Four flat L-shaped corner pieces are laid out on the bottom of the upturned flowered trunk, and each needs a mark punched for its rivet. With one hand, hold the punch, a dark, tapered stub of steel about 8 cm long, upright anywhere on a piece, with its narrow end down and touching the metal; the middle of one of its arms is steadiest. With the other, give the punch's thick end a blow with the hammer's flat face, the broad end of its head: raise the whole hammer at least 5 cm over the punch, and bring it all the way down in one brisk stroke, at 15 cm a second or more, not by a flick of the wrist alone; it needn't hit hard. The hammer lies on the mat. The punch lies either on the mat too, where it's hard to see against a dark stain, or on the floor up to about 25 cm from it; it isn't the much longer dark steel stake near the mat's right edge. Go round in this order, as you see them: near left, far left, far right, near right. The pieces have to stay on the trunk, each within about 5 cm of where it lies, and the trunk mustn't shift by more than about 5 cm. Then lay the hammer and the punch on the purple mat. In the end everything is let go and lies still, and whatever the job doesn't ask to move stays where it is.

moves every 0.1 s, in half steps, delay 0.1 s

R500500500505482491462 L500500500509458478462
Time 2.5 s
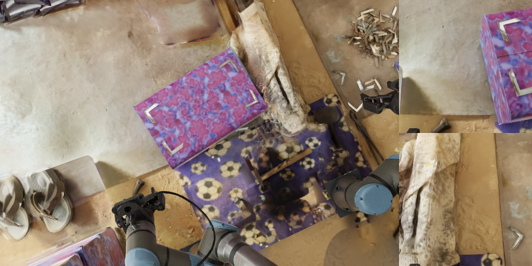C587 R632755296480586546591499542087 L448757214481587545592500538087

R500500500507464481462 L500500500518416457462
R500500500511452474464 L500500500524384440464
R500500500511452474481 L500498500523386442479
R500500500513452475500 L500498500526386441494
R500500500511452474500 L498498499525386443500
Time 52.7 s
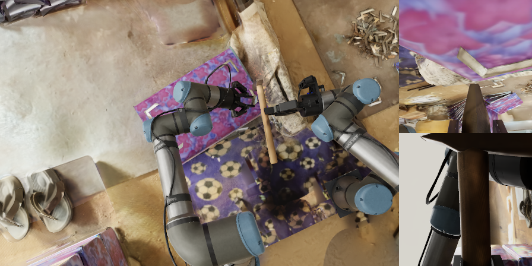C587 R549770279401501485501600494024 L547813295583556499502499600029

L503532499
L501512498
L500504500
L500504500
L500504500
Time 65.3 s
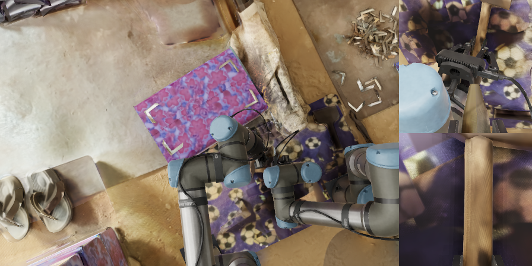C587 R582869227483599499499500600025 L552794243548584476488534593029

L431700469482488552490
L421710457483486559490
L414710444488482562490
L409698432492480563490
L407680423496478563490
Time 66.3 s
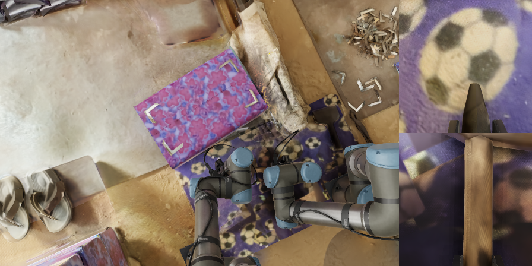C587 R582869227483599499499500600025 L517866217476593471441510580029

L467526467505494521490
L485510485503498508490
L496502495
hold
hold
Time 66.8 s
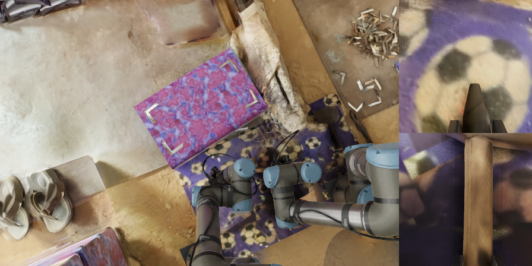C587 R582869227483599499499500600025 L512871211466590473438500578029

hold
R500498500500500500540 L500500500500500500540
R500498500500500500540 L500500500500500500540
R500498500500500500540 L500500500500500500540
R500498500500500500540 L500500500500500500540
R500488500500500500540 L500488500500500500537
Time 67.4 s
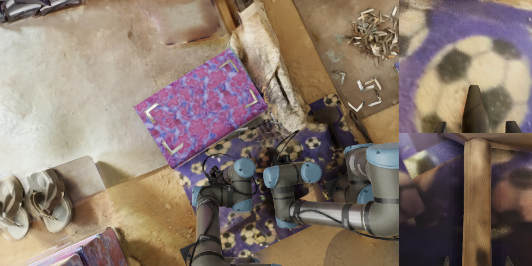C587 R582869227483599499499500600054 L512871211466590473438500578056

R500476500500500500527 L500476500500500500525
R500468500500500500514 L499468502500500500514
R500468500 L499468502
R500468500 L499468502
R500468500 L501466503
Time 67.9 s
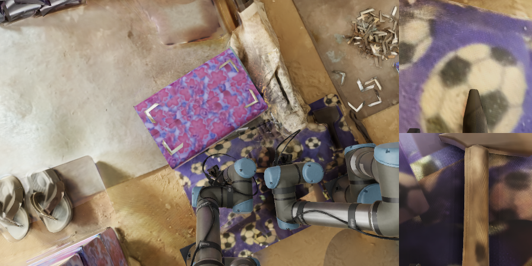C587 R582862227484599499499500600087 L512865211466590473438500578087

R500466500 L501466503
R500466500 L501466503
R498466499 L500466500
R500468500 L502466501
R500480500 L502478501
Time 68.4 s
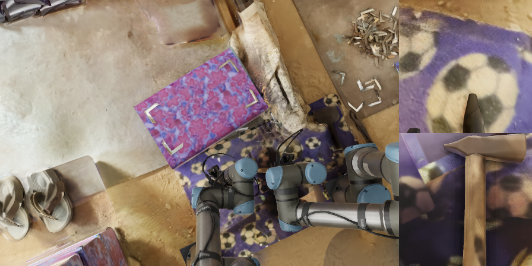C587 R582856227484599499499500600087 L512858211466590473438500578087

R500490500 L501490503
hold
hold
hold
hold
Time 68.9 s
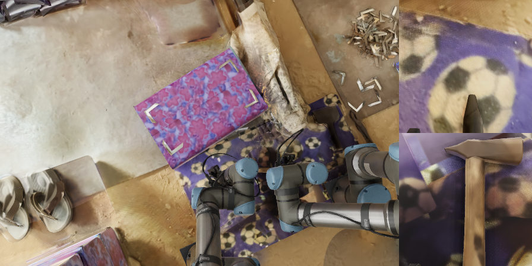C587 R582854227484599499499500600087 L512856211466590473438500578087

hold
hold
hold
hold
hold
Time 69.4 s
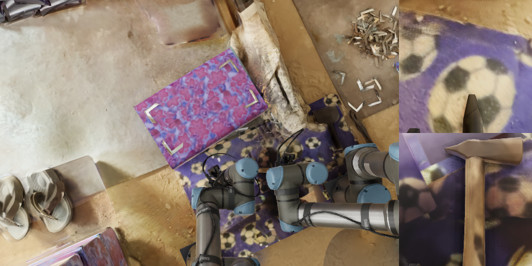C587 R582854227484599499499500600087 L512856211466590473438500578087

hold
hold
hold
hold
hold
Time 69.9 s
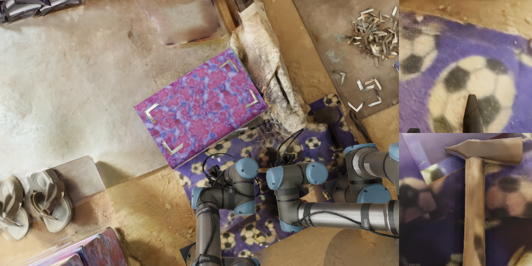C587 R582854227484599499499500600087 L512856211466590473438500578087

done
